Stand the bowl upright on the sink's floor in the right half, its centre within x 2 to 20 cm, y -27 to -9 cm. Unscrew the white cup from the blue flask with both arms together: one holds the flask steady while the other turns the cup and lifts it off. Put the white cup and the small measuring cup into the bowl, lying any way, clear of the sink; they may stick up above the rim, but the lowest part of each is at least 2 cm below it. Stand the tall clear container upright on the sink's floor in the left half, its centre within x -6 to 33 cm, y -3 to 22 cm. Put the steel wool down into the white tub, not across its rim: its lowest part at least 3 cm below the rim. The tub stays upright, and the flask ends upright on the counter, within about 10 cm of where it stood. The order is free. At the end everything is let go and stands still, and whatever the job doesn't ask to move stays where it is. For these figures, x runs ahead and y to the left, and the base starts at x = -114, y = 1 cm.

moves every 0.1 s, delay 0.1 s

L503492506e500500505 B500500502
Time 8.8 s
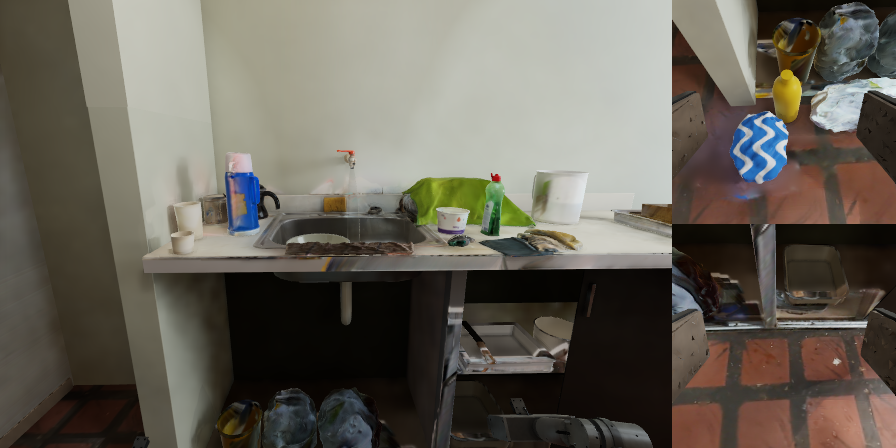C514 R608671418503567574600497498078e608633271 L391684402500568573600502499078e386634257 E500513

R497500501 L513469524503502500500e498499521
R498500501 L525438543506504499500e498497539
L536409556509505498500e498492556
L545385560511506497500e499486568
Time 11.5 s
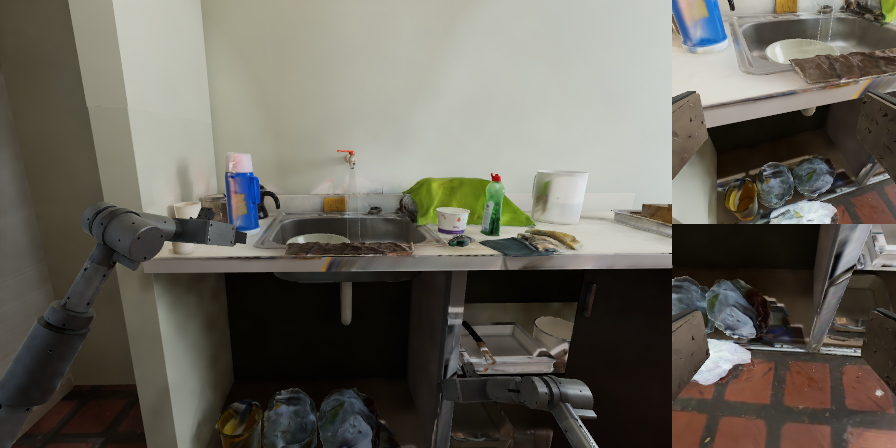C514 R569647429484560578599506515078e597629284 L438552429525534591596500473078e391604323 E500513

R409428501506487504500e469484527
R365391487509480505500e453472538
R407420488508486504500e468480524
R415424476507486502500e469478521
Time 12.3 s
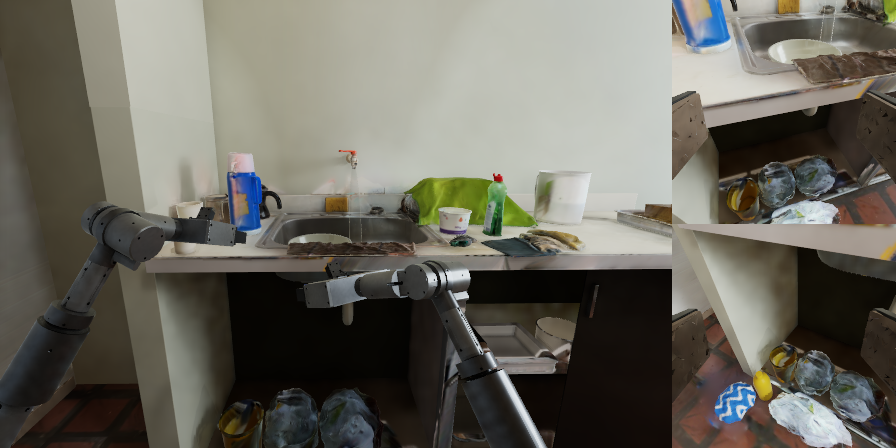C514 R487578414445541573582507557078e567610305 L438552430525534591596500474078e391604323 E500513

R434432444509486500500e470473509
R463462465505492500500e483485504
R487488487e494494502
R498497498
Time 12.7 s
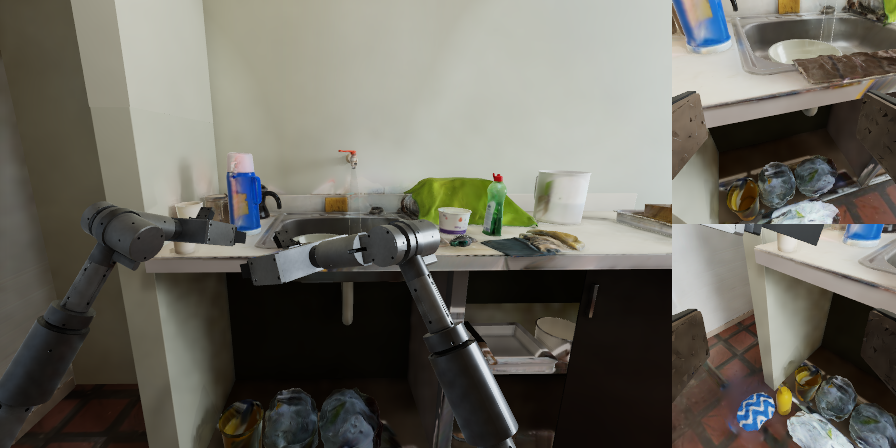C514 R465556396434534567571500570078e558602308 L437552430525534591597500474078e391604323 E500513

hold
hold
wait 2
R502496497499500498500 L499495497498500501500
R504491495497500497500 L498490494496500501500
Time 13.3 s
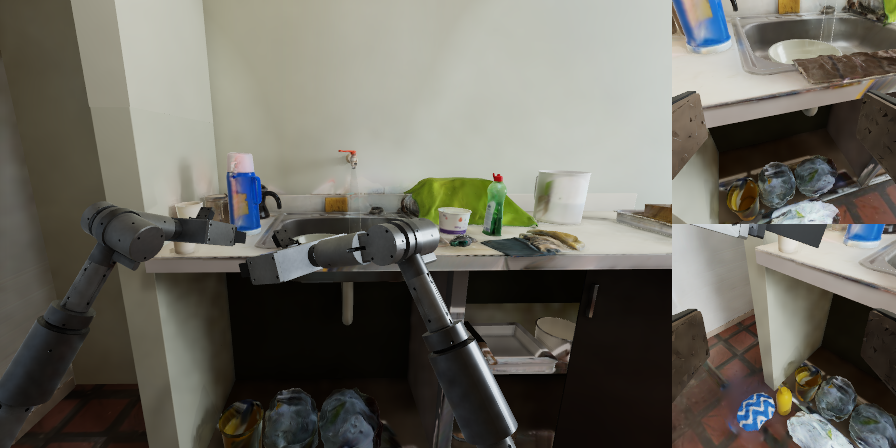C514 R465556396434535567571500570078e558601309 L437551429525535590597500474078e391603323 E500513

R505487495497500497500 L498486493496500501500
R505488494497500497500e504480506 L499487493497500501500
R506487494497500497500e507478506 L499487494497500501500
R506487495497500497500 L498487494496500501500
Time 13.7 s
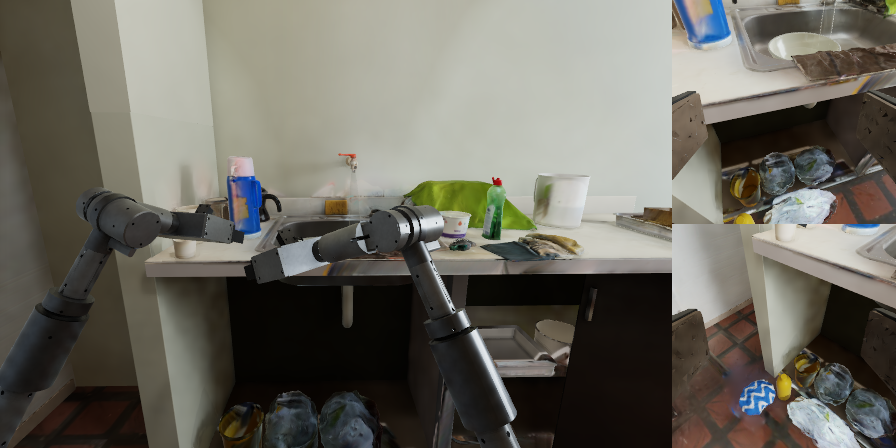C514 R462558398437541566572501569078e551600314 L432552431525540588596500473078e386602330 E500513

R505487495497500497500 L498487493496500501500
R505487495497500497500 L498487493496500501500
R506487495497500497500 L498487494496500501500
R506487495497500497500 L498486494496500501500
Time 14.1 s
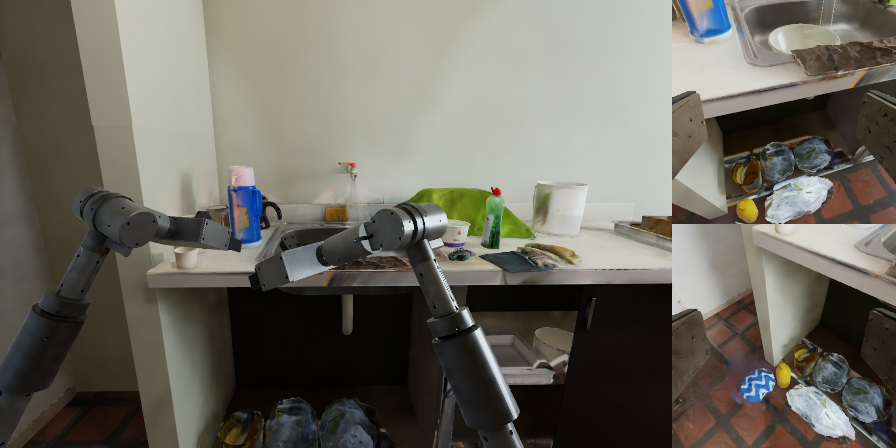C513 R470557393438548562571501570078e558595313 L435552425522547585597500475078e391596326 E500513

R505487495497500497500 L499487493496500501500
R505486494497500497500 L499486493496500501500
R506486494497500497500 L498487493496500501500
R506487495497500497500 L498487494496500501500
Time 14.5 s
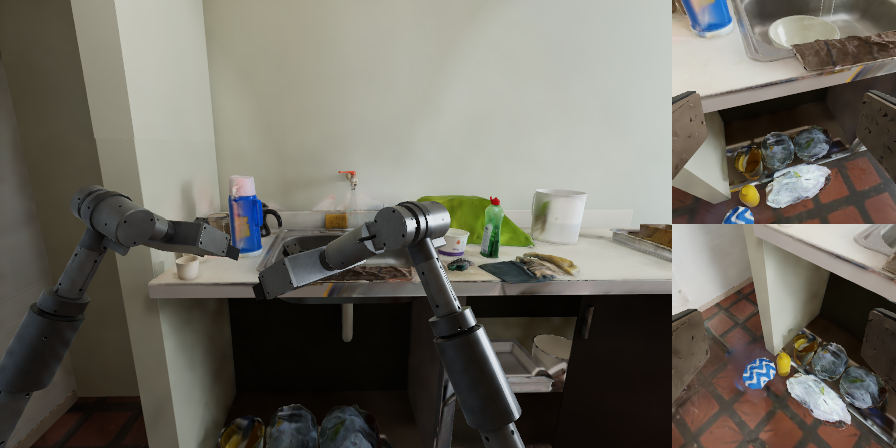C514 R470565391441553561572501569078e556599312 L433559423523552582596500473078e389600328 E500513

R505487495497500497500 L498487494496500501500
R505487495497500497500 L498487493496500501500
R505487495497500497500 L498487493496500501500
R506487494497500497500 L499486494496500501500
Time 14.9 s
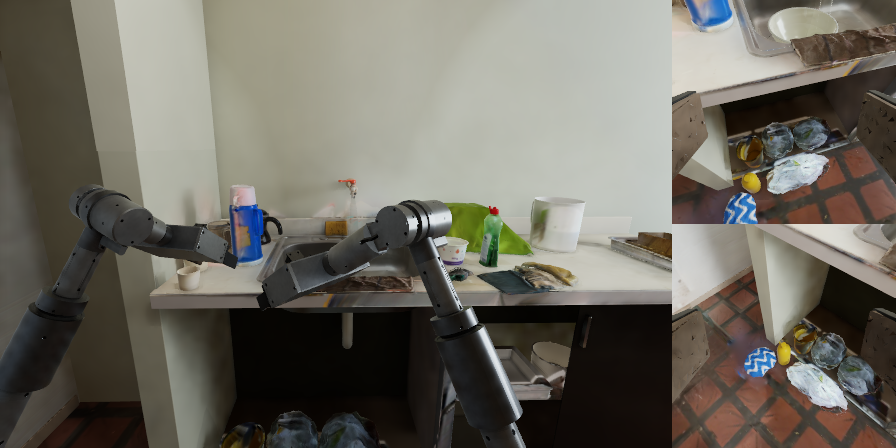C513 R473566387444559558572501569078e556597311 L433560419522557579596500473078e389598327 E500513

R506487494497500497500 L498486494496500501500
R506487495497500497500 L498487493496500501500
R505487495497500497500 L498487493496500501500
R505487495497500496500 L498487494497500501500
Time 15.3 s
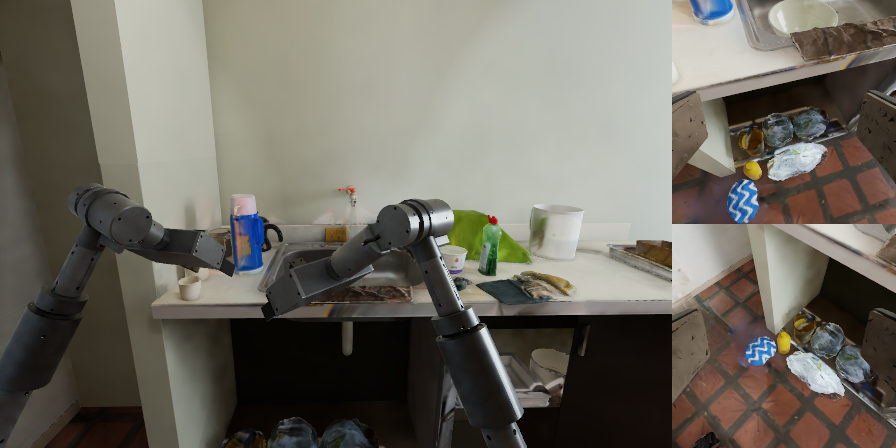C514 R477572384445564554571501570078e558599312 L433566415520562576597500474078e391600326 E500513

R506487495497500497500 L499487494497500501500
R505487494496500497500e505477504 L499487493496500501500
R505487494497500497500e506476506 L498487493496500501500
R506486495497500497500e505476504 L498486493496500501500
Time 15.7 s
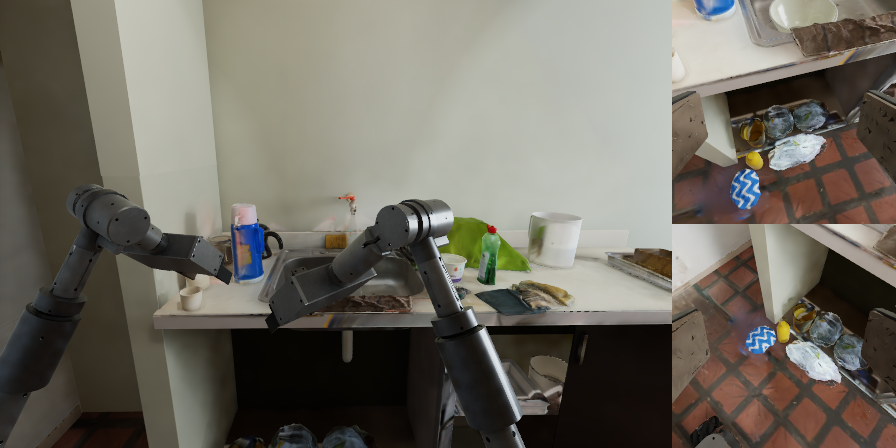C514 R477575381450569552572501569078e555598310 L430568412520566572596501473078e389599325 E500513

R506487495497500496500 L498487493496500501500
R505487495497500496500 L499487494496500500500
R506487495497500497500 L498487494496500500500
R506487494497500497500 L498487493496500501500
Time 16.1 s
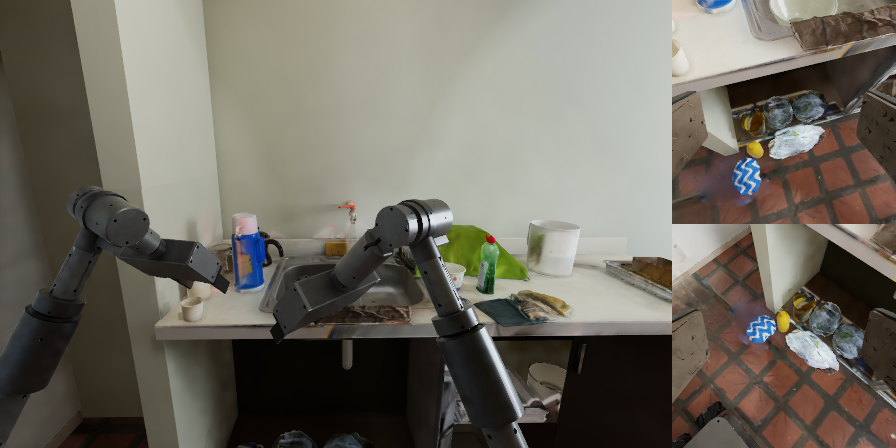C513 R481578378453574548572501569078e558596311 L431571408519571568596500473078e390598325 E500513

R506487494497500497500 L499487493496500501500
R505487495497500497500 L499486493496500501500
R505487495497500497500 L498487493496500501500
R505487495497500497500 L498487494496500501500
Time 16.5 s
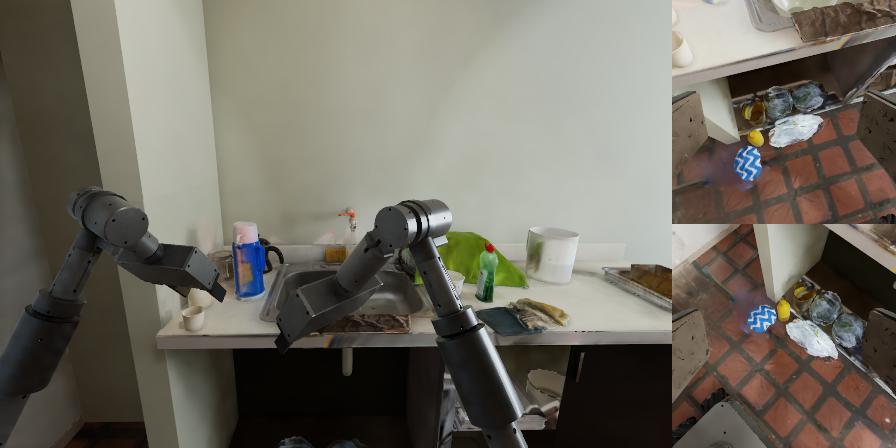C514 R482582376456578545572501569078e557597311 L429575406518575564596500473078e389599326 E500513

R506487494497500497500 L499487494496500501500
R506487494497500497500 L499486493496500501500
R505487495497500497500 L498487493496500501500
R505487495497500497500 L498487493496500501500
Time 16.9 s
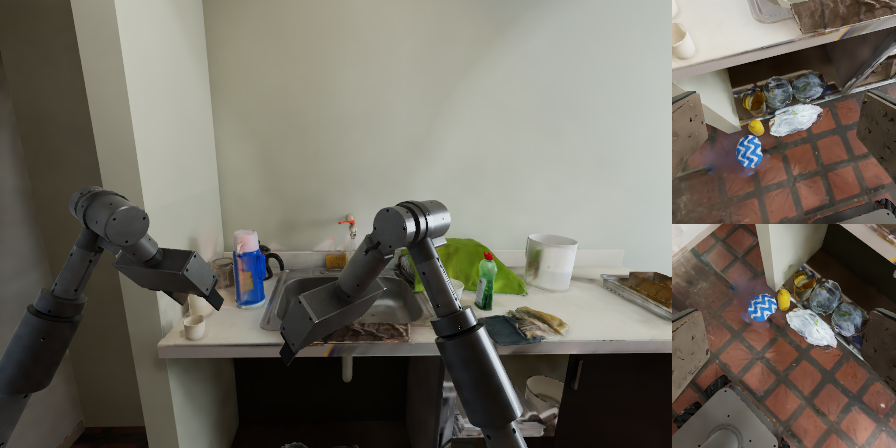C514 R486586373459582540571501570078e559598311 L429579402516579559597500474078e391599324 E500513

R506487495497500497500 L498487493496500501500
R506487495497500497500 L498487494496500501500
R506487495497500496500 L499487494496500501500
R506487494497500496500 L499486493496500501500
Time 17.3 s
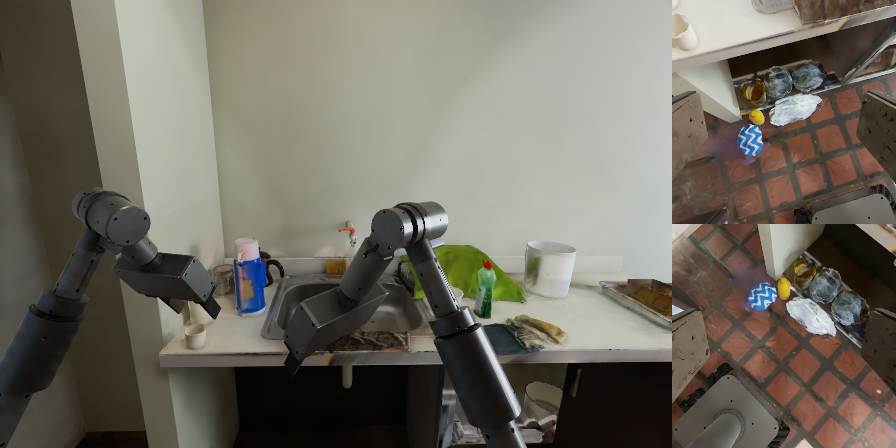C513 R491585374463586536571501570078e562593315 L431578402514583555597500475078e395595326 E500513

R505487494497500497500 L498486493496500501500
R505488495496500497500 L498487493497500501500
R505489495497500497500 L498488494497500501500
R504489496498500498500 L499490495497500501500
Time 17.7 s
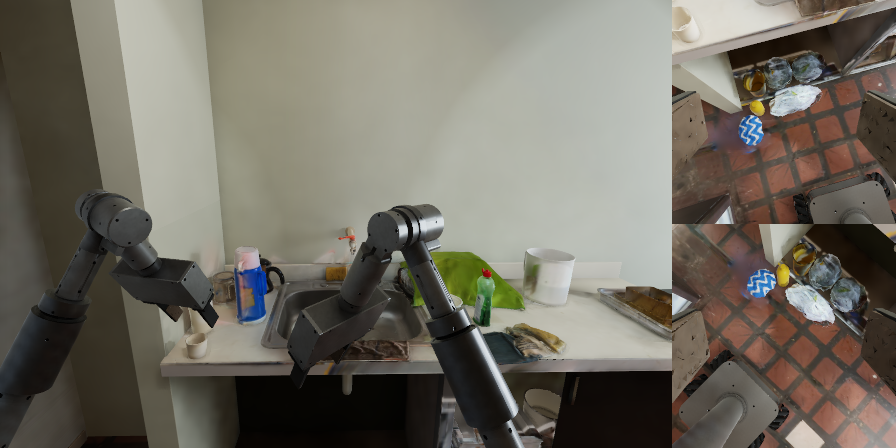C514 R492593370469590532572501569078e559597313 L428585399513586549596500474078e393600326 E500513

R503492497 L500493497
R502495498499500499500 L499495498498500500500
R501498499e494496495 L500498499
Re494498495
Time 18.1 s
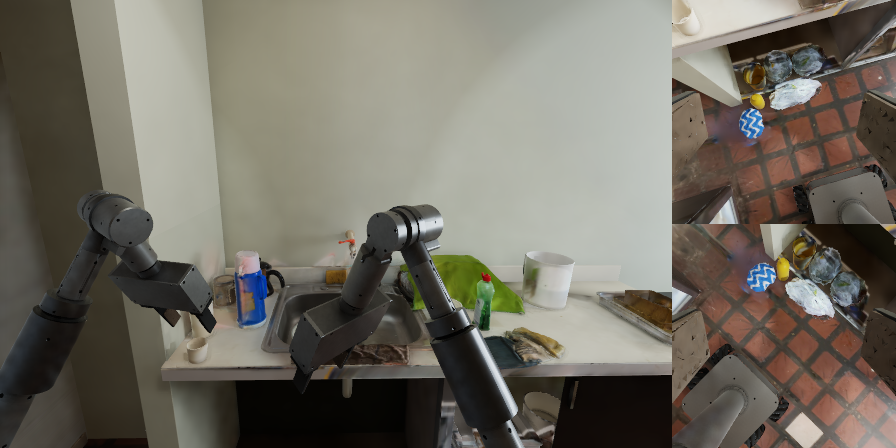C514 R489593370471590531572500569078e555597313 L424586399513587547596500473078e389599328 E500513

hold
hold
hold
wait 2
E470658
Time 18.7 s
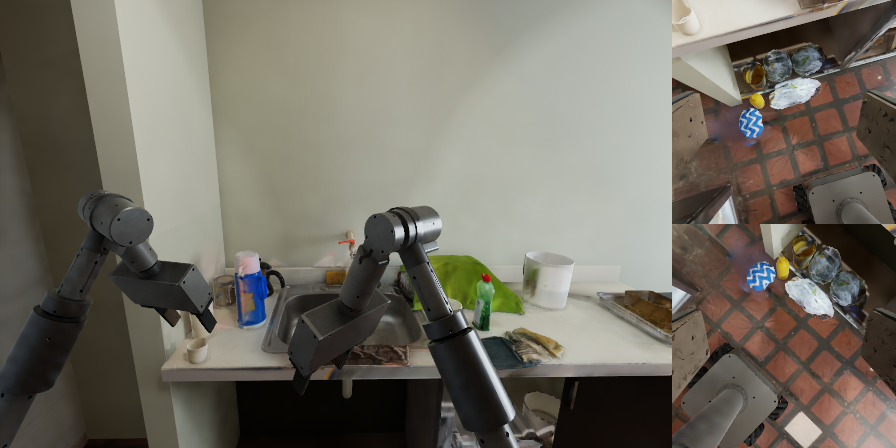C514 R492598367470591530572500569078e557601310 L428590396513587547596500473078e392603325 E499517

E470658
E490611
E499540
E500507
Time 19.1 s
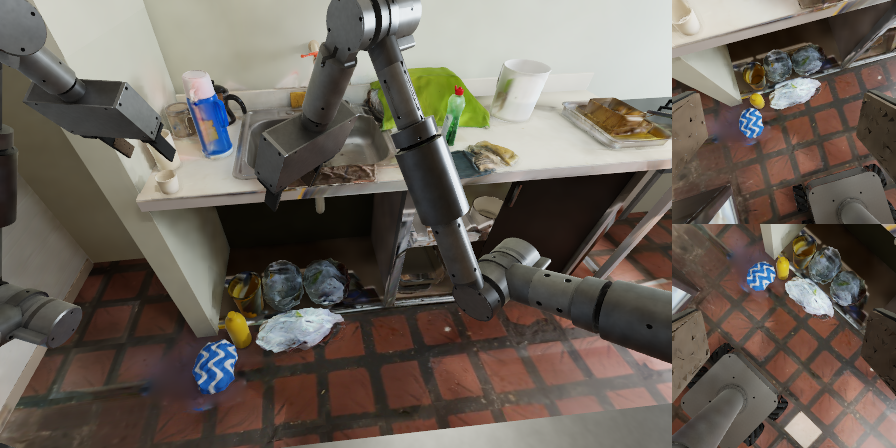C544 R477588361467591527564500577078e547591311 L409580383508587548599500484078e382593308 E494544

hold
hold
B505499501
B510498502
B514497503
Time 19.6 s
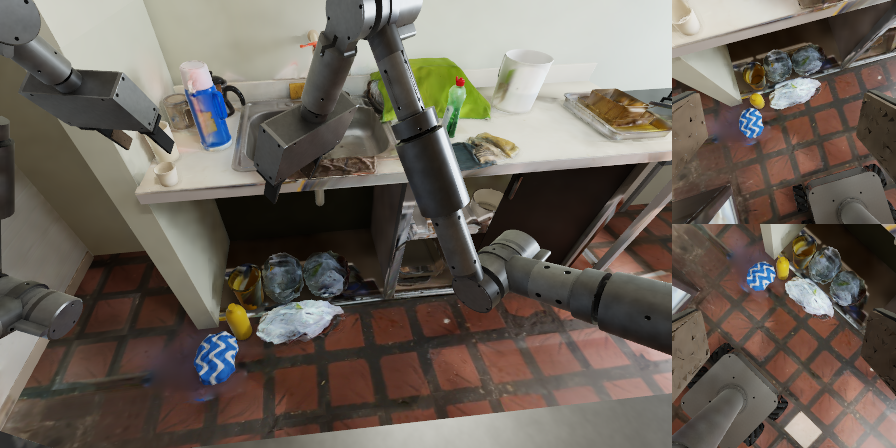C545 R477587362467591527564500577078e547591312 L409580383508587548599500484078e382593309 E494545

B517496503
B518496503
B518496504
B518495504
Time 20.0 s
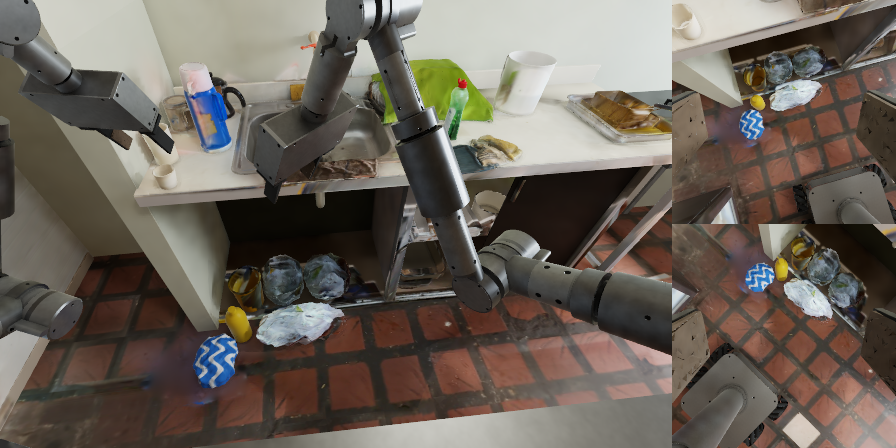C545 R478588363468591527565500576078e548591312 L411580385508587548599500483078e383593311 E494545

B518495504
B518495504
B518495503
B518495503
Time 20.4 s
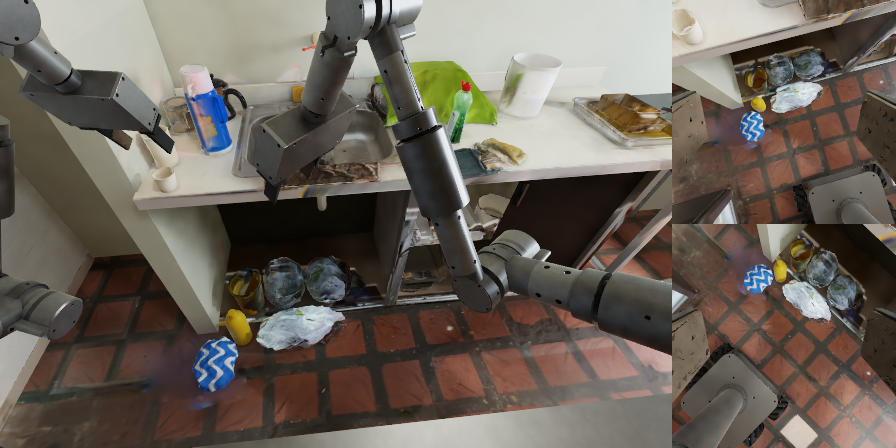C545 R479587358467591527564500577078e550590309 L411579379508587548599500485078e384592305 E494545

B518495503
B518496503
B518496504
B518496504
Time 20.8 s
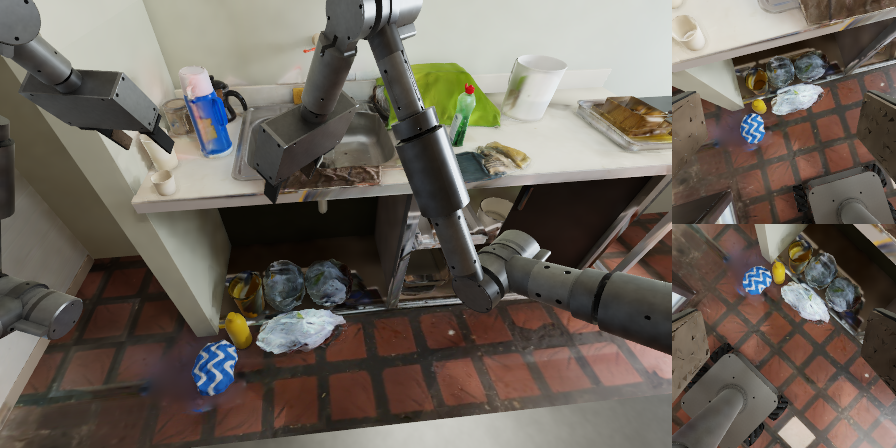C545 R476591362467591527564500577078e547594312 L409583383508587548599500484078e381596309 E494545

B518495504
B518495504
B518495504
B518495503
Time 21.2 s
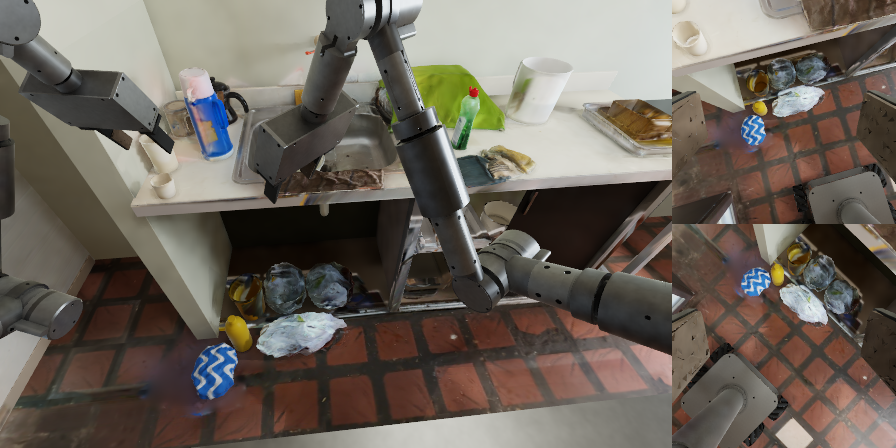C545 R481585360467591527564500577078e551589310 L413578382508587548599500484078e386590307 E494545

B518495503
B518495503
B517495504
B517496504
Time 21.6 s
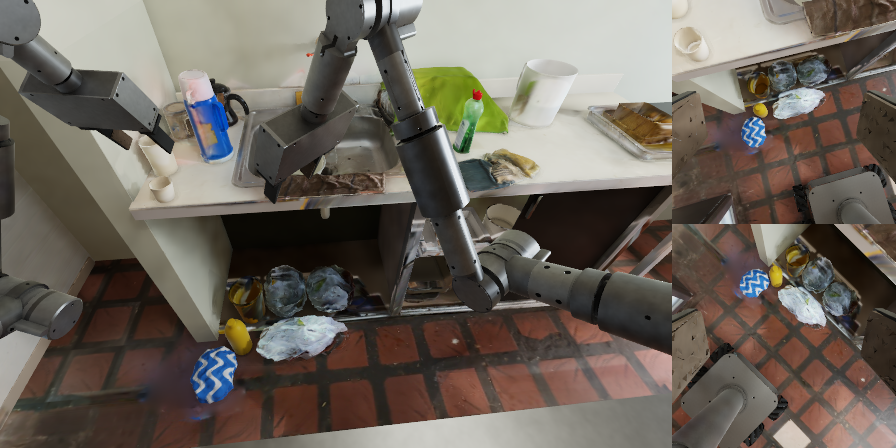C546 R475590360467591527564500577078e546593311 L408583382508587548599500484078e381595307 E494545

B517496504
B518496504
B518495504
B518495503
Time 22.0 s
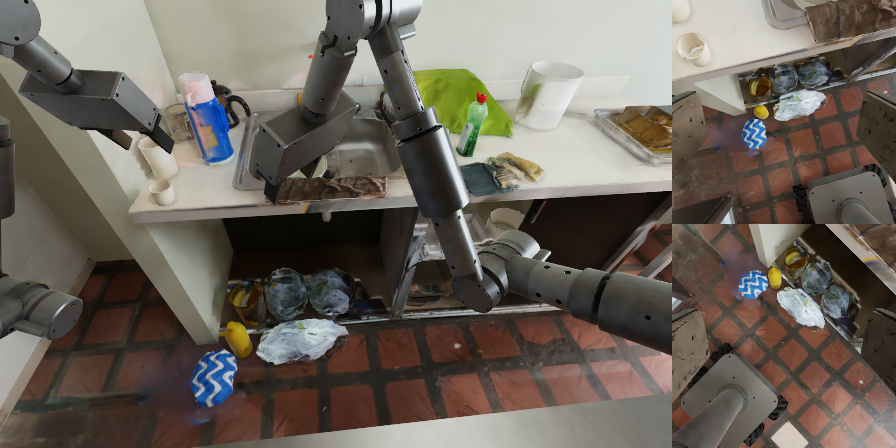C545 R480588362467591527563500577078e551591312 L413581383507587548599500485078e386593308 E494545

B518495503
B518495503
B518495504
B518495504
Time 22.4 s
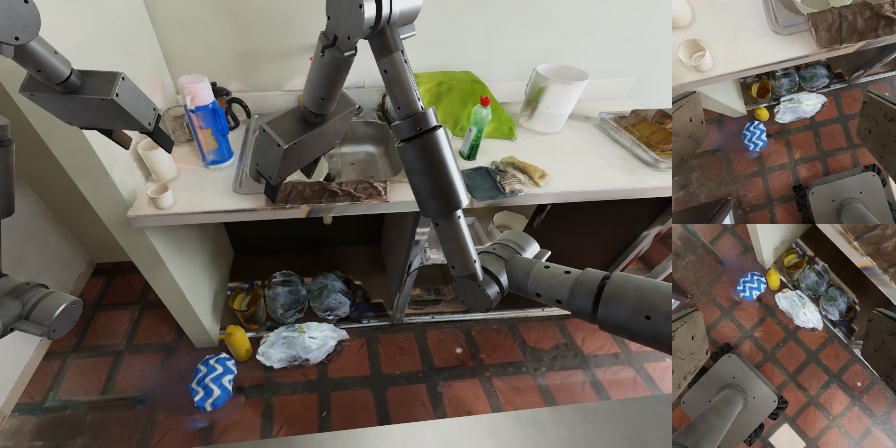C545 R477589362467591527564500577078e548592313 L410582384508587548599500484078e383594309 E494545

B518496504
B518496504
B518496503
B518495503
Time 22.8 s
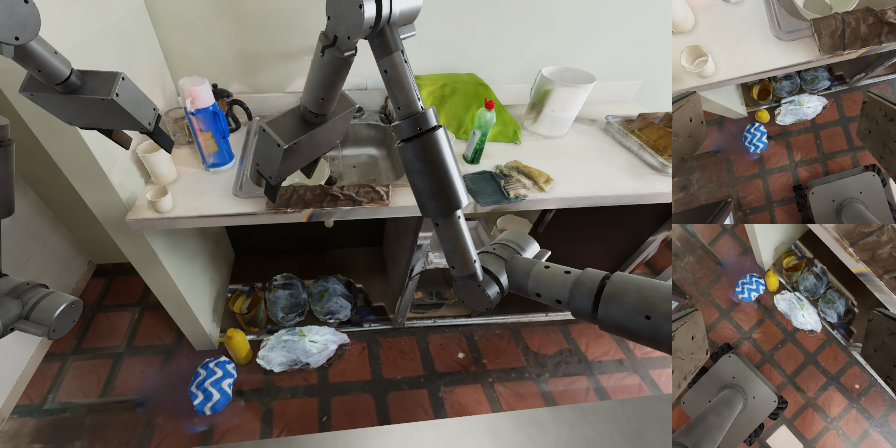C545 R479590364467591527564500577078e550593314 L412583385508587548599500484078e384595311 E494545

B518495504
B518495504
B518495504
B518495503
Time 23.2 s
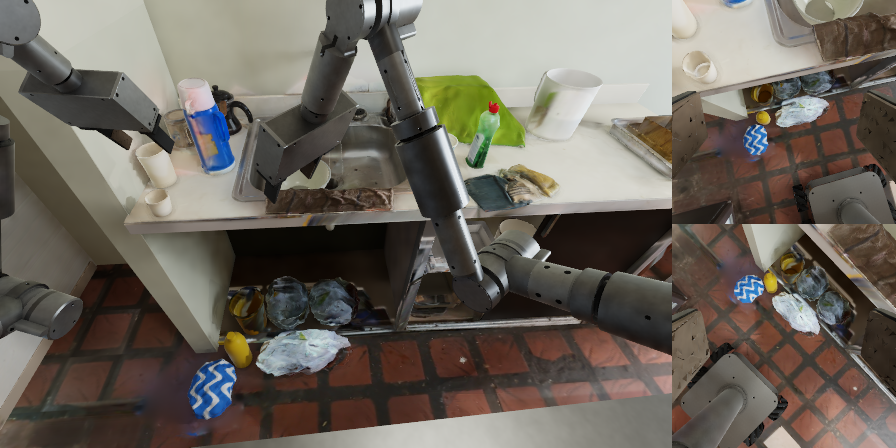C545 R480588361467591527564500577078e550591310 L413581382508587548599500484078e385593308 E494545

B518495503
B518495504
B517495504
B517496504
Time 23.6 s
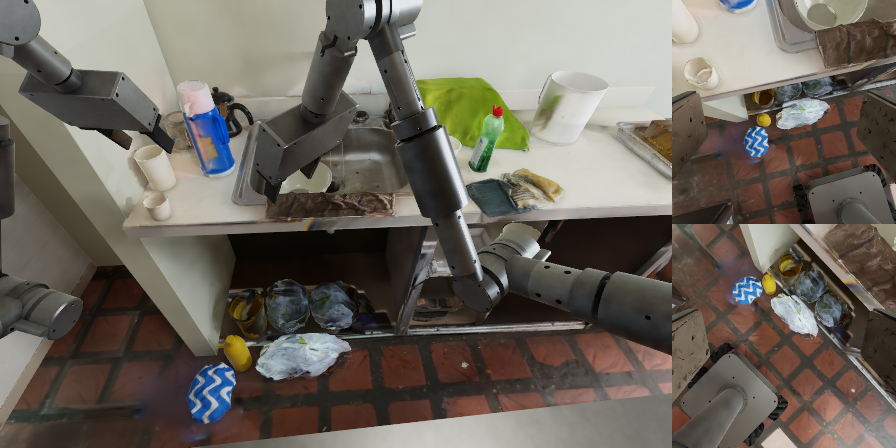C545 R478588362467591527564500577078e549592312 L411581383508587548599500484078e384593309 E494545

B517496504
B518496503
B518495503
B518495503
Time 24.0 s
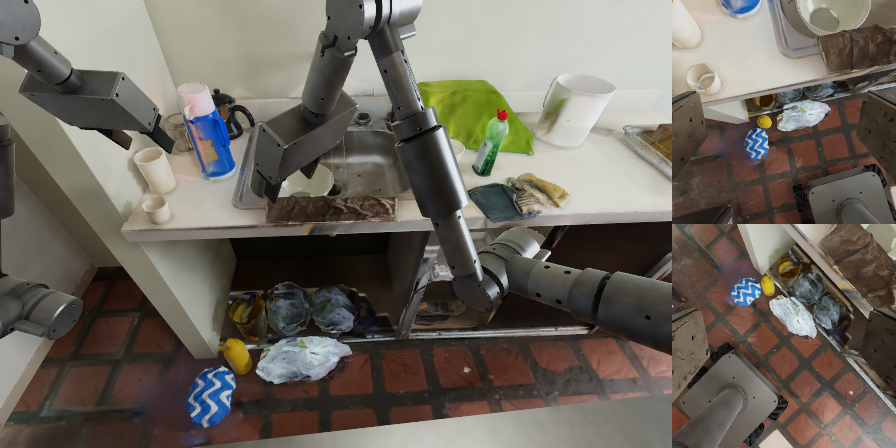C546 R482590366468591527565500576078e552594315 L415583388508587548599500483078e386596314 E494545

B518495504
B518495504
B518495504
B518495504
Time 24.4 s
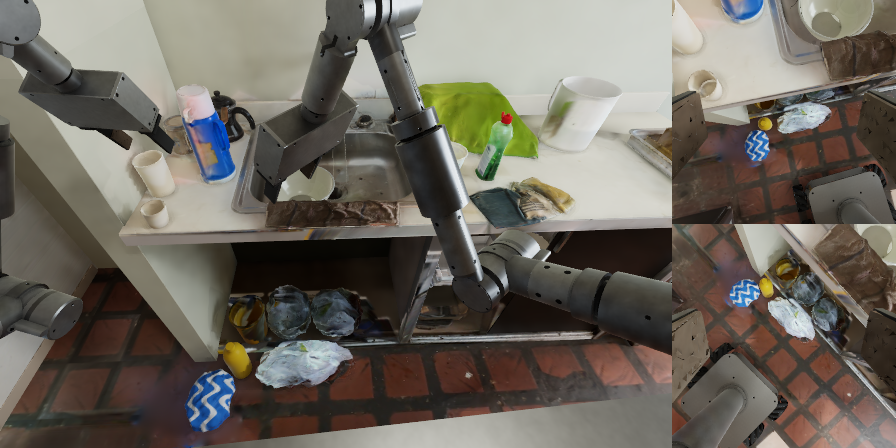C545 R476590363467591527564500577078e547593313 L409583384508587548599500484078e382595310 E494545

B518495503
B518495503
B518495503
B518496504
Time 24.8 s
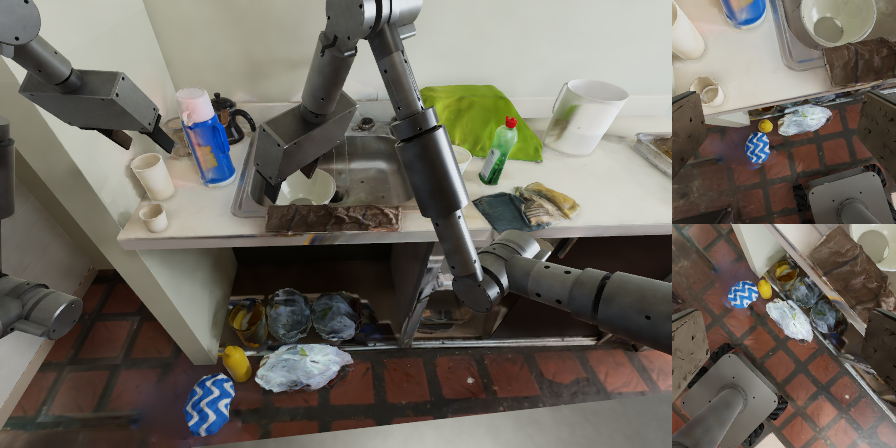C545 R478582363467591527564500577078e548585313 L410575384508587548599500484078e383587310 E494545

B518496504
B518496504
B518495504
B518495503
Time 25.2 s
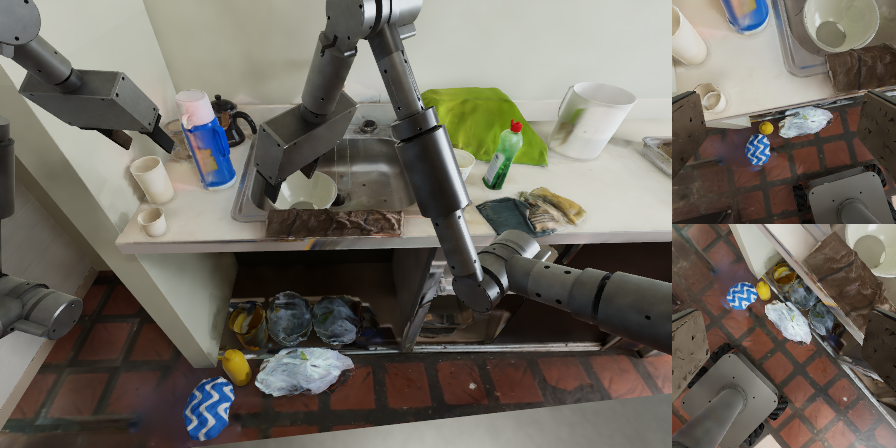C545 R478586364467591527564500577078e549590314 L411579386508587548599500484078e384592311 E494545

B517495503
B517495503
B517495504
B518495504
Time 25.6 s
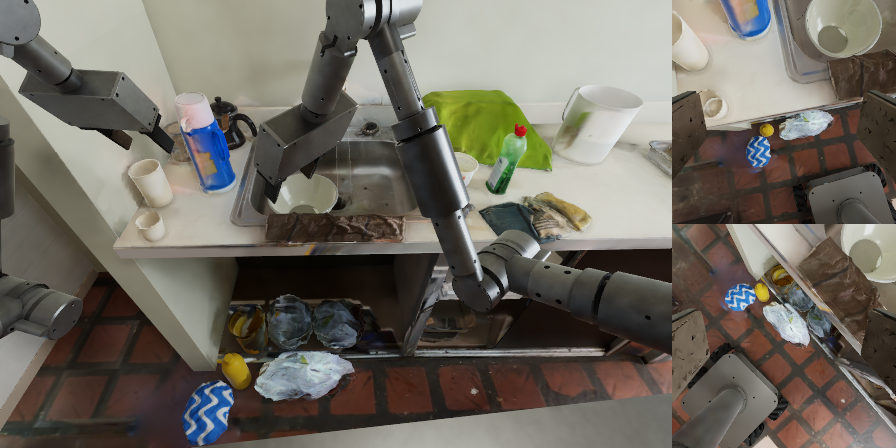C545 R476589364467591527564500576078e546592313 L409581385508587548599500483078e381594311 E494545

B518495504
B518495504
B518495503
B518496503
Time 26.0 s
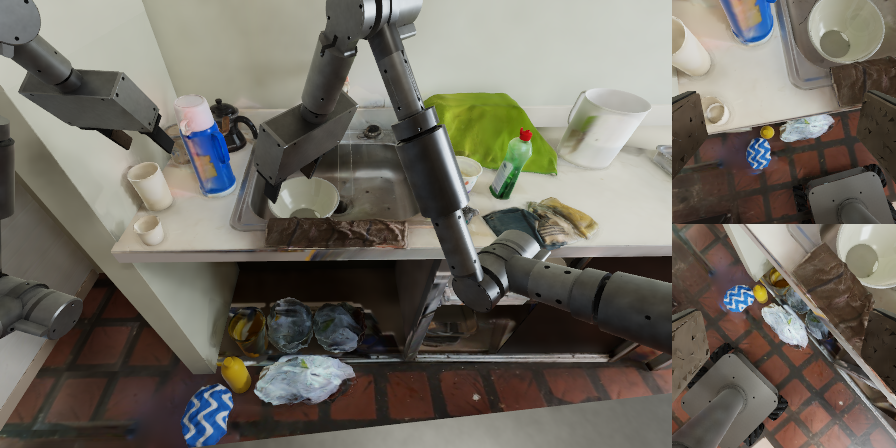C545 R480590364467591527564500577078e551593314 L413582385508587548599500485078e386595311 E494545

B518496503
B518496504
B518495504
B518495504
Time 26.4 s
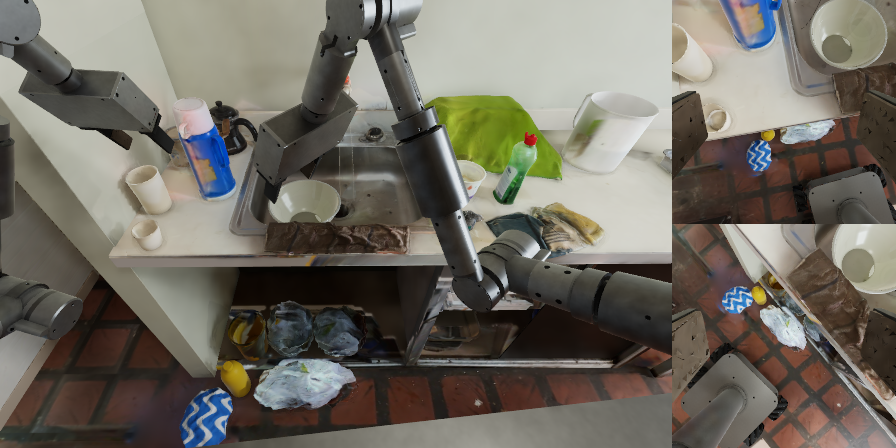C545 R473587365467591527564500577078e544591315 L405580386508587548599500484078e378593312 E494545

B518495504
B518495503
B518495503
B517495503
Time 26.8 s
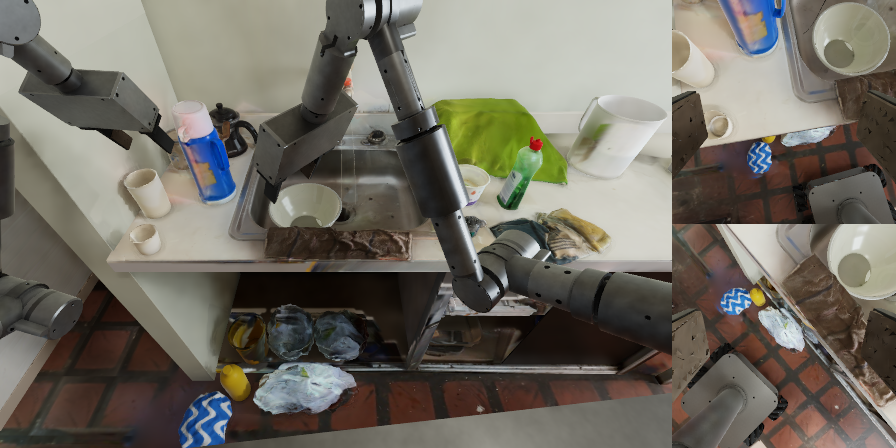C545 R477593359467591527564500576078e548596308 L410585381508587548599500483078e382598307 E494545

B517495504
B517495504
B518495504
B518495504
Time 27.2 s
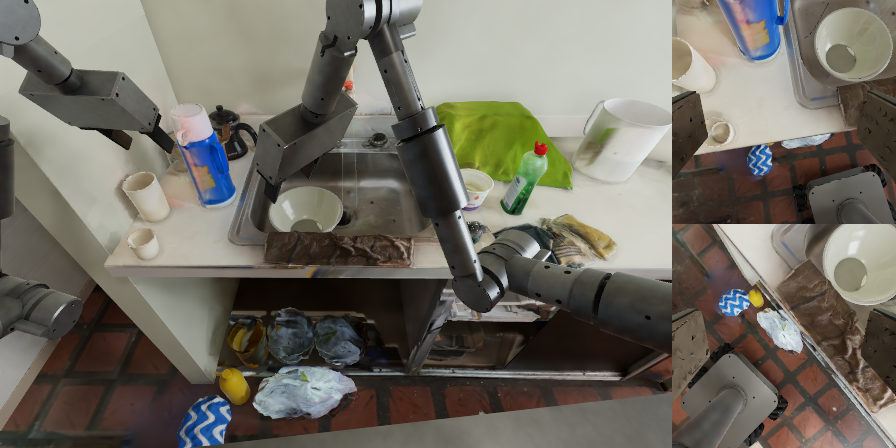C545 R479589362467591527564500577078e549593312 L412582384508587548599500484078e384595310 E494545

B518495503
B518496503
B518496503
B518496504
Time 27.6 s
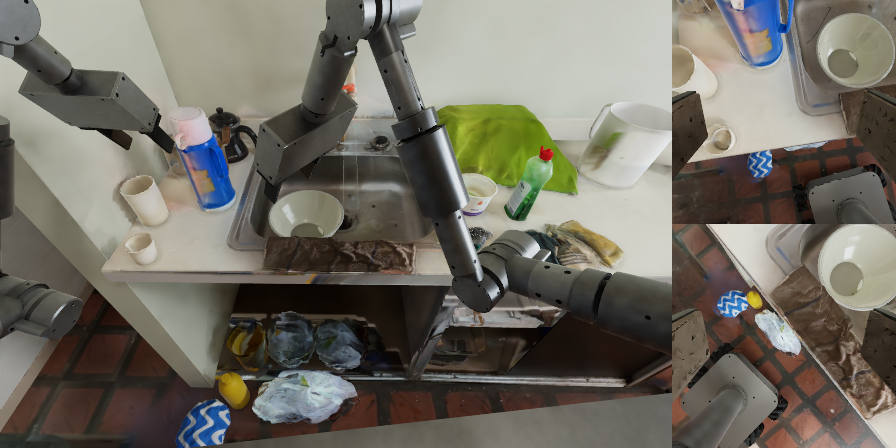C546 R478592361467591527564500577078e549595311 L410585382508587548599500485078e383597307 E494545

B518495504
B518495504
B518495504
B518495503
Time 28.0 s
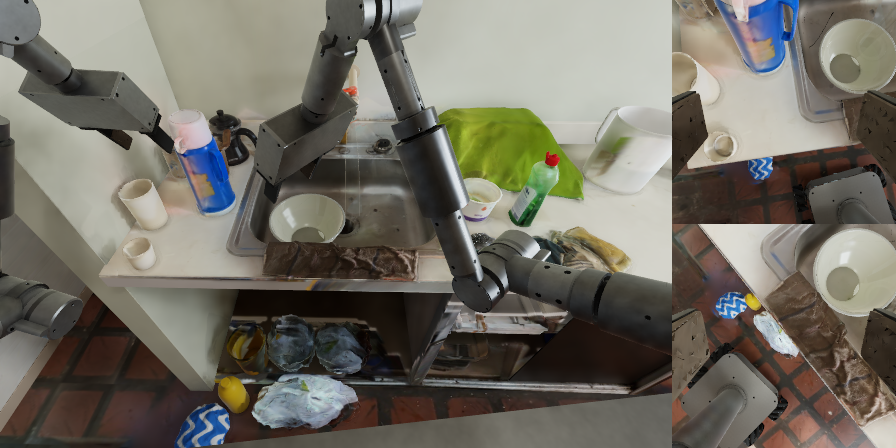C545 R479587365467591527564500577078e550590315 L412580386508587548599500484078e384592312 E494545

B518495503
B517495503
B517495504
B517495504
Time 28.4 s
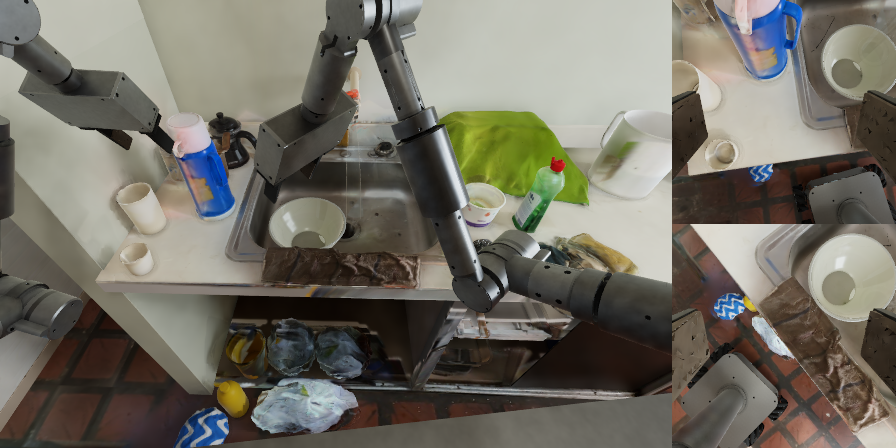C545 R478590366467591527564500577078e548593317 L410583388508587548599500484078e383595313 E494545

B518495504
B518495504
B518495503
B518496503
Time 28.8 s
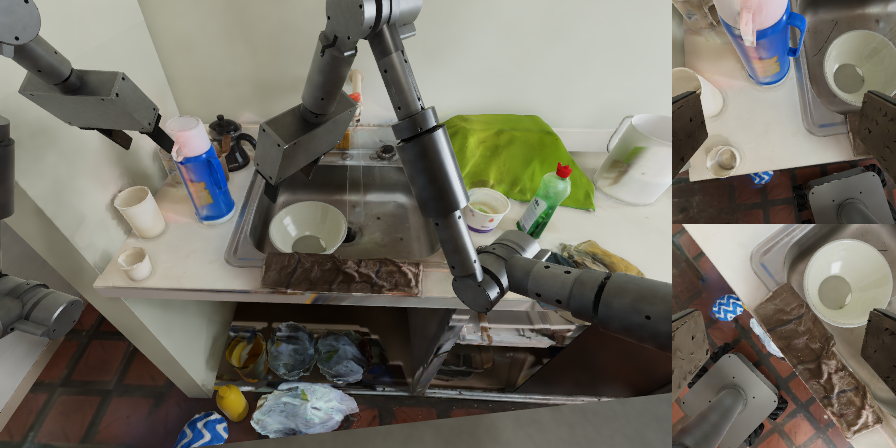C545 R478591362468591527565500576078e548594311 L411584384508587548599500483078e383596310 E494545

B518496503
B518495504
B518495504
B518495504
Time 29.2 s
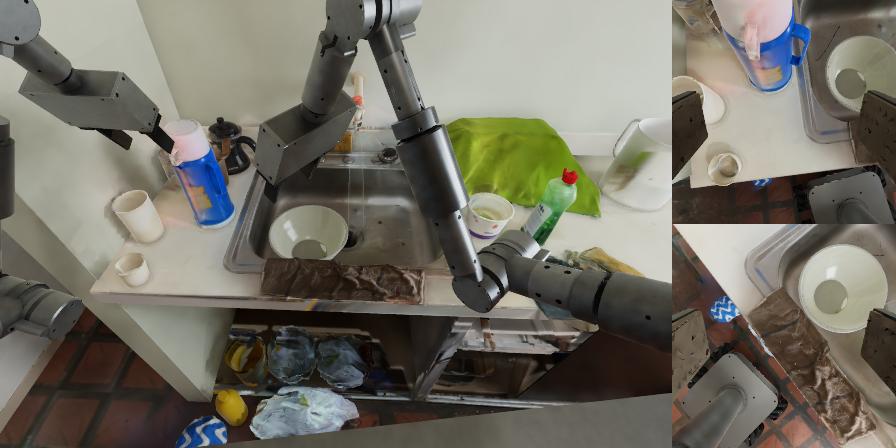C545 R480588364467591527564500577078e551592314 L413581385508587548599500484078e386594311 E494545

B518495504
B518495503
B517495503
B517495504
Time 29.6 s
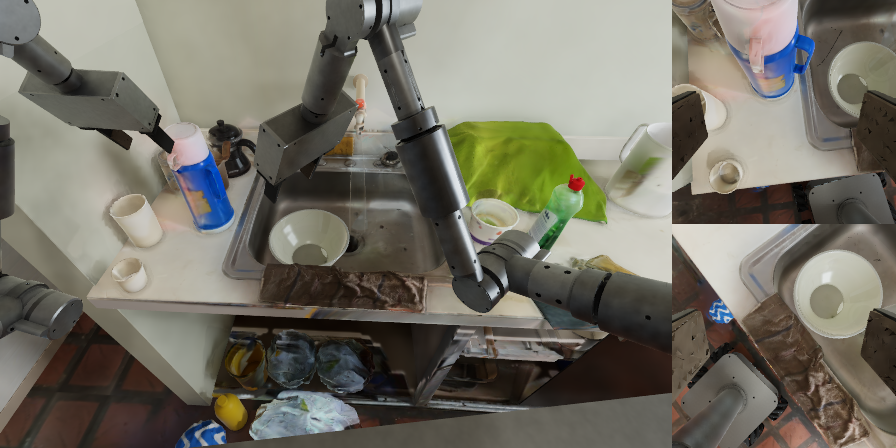C545 R479588361467591527564500577078e550591312 L412580383508587548599500484078e385593308 E494545

B517495504
B518496504
B518496504
B518496503
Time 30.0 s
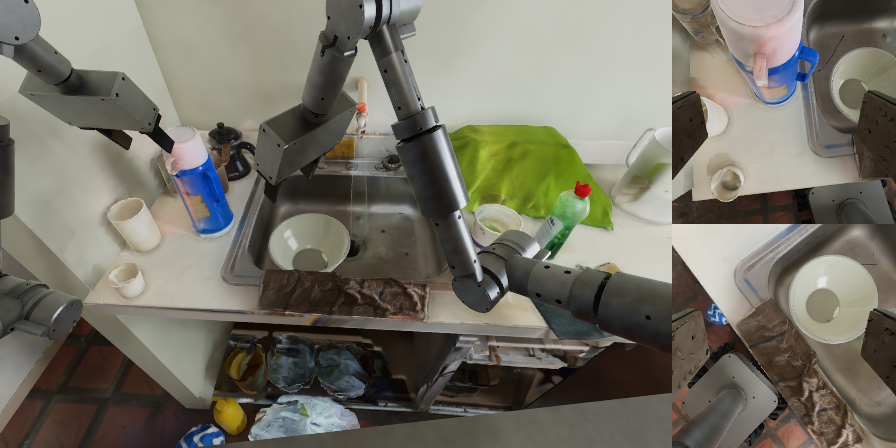C545 R478589363467591527564500577078e549593313 L411582385508587548599500484078e383594311 E494545

B518495503
B518495503
B518495504
B518495504
